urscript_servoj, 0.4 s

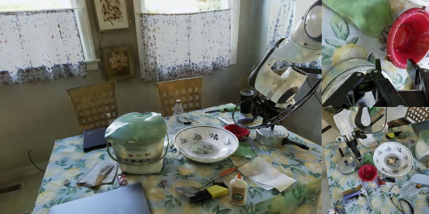R joints -35 22 -12 -123 60 160 7, 440 -466 120, 44 -13 -89, 86 -24 45, 44. Camera 160 554 629, 64 -68 -37, -75 -66 -7
servoj([-0.6128, 0.3883, -0.2010, -2.1396, 1.0479, 2.7961, 0.1205])
rq_move(126)

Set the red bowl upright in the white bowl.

servoj([-0.6669, 0.4450, -0.1127, -2.1020, 1.1836, 2.8284, -0.0116])
